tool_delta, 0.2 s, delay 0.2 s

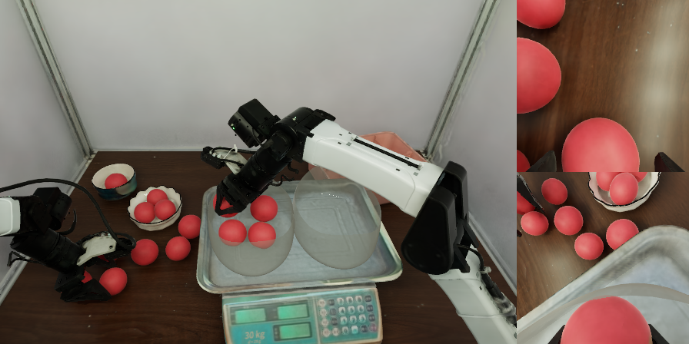R -63 488 487, -56 82 8, 47 23 85, 54. L -316 617 389, 49 87 8, 18 -1 -98, 75. Camera 657, 0 64 77, 100 0 0

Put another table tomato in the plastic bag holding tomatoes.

R493501513499497500497 L499496512501499499495
